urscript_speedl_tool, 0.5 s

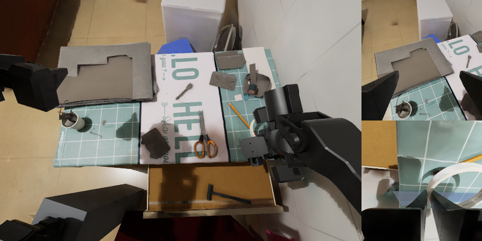R 261 465 87, 31 94 16, -20 -9 97, 3. L -261 247 188, 20 66 73, 96 2 -28, 86. Camera 519, 0 95 32, 100 0 0

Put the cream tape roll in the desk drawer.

speedl(in_tool([0.041, -0.194, -0.006, 0.03, -0.02, 0.24]), a=5) # right
rq_move(255) # right
speedl(in_tool([0.000, 0.000, 0.000, 0.00, 0.00, 0.00]), a=5) # left
rq_move(0) # left
